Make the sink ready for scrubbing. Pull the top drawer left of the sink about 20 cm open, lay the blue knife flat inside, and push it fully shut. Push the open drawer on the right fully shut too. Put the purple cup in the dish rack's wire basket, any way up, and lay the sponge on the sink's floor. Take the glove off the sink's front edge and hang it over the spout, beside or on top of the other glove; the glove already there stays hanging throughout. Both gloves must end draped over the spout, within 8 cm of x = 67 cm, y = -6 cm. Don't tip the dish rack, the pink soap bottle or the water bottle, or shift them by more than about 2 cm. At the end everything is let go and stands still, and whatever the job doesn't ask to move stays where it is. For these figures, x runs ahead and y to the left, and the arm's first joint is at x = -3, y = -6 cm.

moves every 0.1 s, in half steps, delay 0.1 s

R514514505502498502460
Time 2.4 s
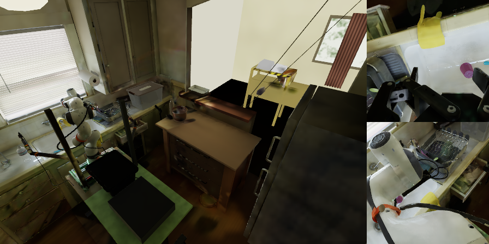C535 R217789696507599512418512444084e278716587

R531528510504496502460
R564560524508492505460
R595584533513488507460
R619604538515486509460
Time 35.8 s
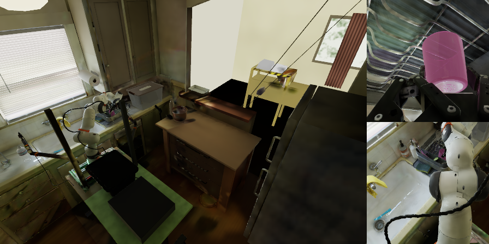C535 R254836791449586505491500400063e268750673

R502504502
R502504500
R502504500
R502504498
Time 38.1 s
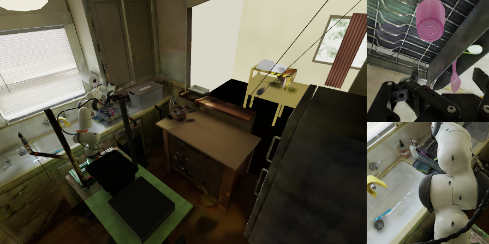C535 R244805783463592514478505403084e260730655

R392520335507536461500
R393540349509532461500
R391568381513526461500
R387588410515522463500
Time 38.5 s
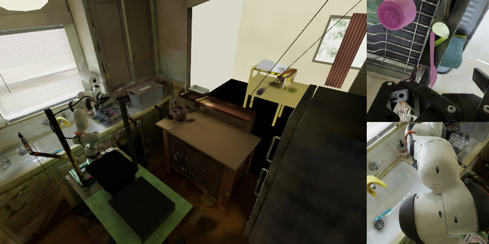C535 R226810767486597521464515408084e253720640

R389598438518516465500
R393600455518512467500
R416580472514510473500
R437560484513508481500
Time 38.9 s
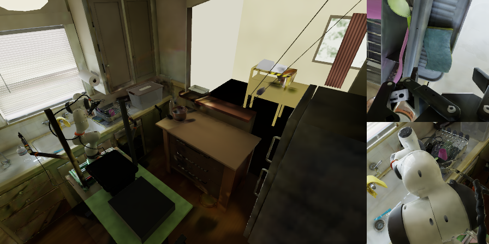C535 R209825759505596527462527411084e248720638

R465530492509506489500
R488504497508504495500
R498488500506502498500
R502482498506502498500
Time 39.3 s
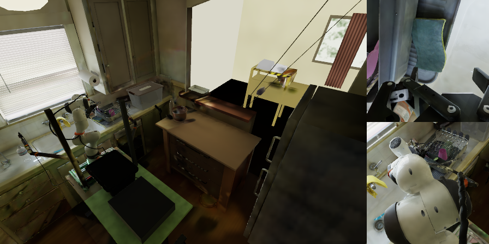C535 R205831759510595529462530413084e244722641

R502484496506500498500
R504486494
R501488492
R499488490
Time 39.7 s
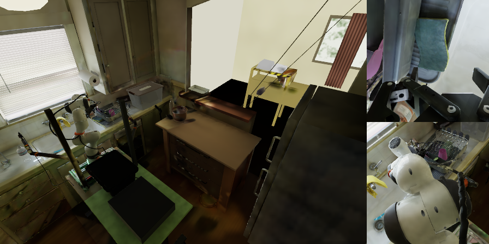C535 R205830760511595530462532413084e245722641

R499492488
R499496488
R499500488
R499502490
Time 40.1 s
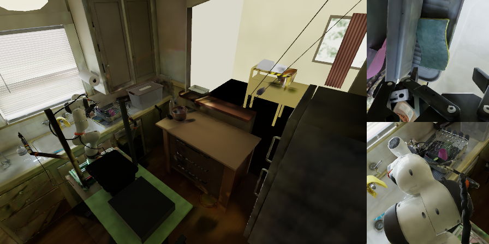C535 R205829759511594531462533414084e245722640

R500502496
hold
hold
hold
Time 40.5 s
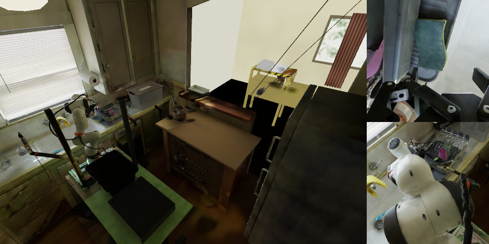C535 R205829758511594531462533414084e245721639

hold
R501514514500506500500
R502528526502512500500
R503554546504520498500
R503578568506526498500
R501590574506526496500
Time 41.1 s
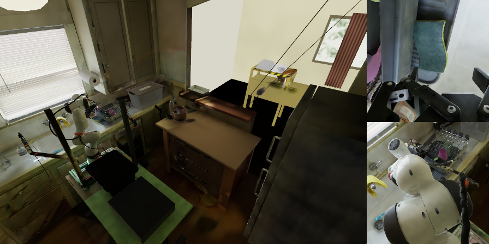C535 R206833760513594532455534417084e244723642

R497594576506524496500
R494586563504516496500
R494574551504510496500
R495564538502506498500
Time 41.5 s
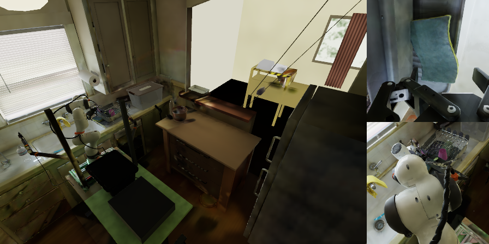C535 R206846766517594531448535422084e239729650

R496556530
R498550526
R500546524
R500532522
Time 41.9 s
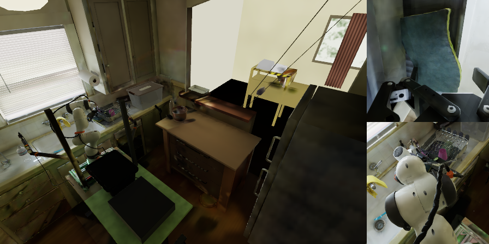C535 R206853767517594531447535423084e237733654

R500522522
R500512522
R499506520
R499506520
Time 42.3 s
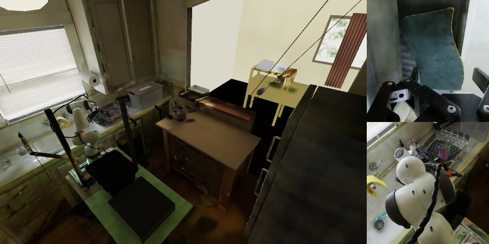C535 R206855768517594531447535423084e237734655

R499506518
R499508516
R499508512
R501506508
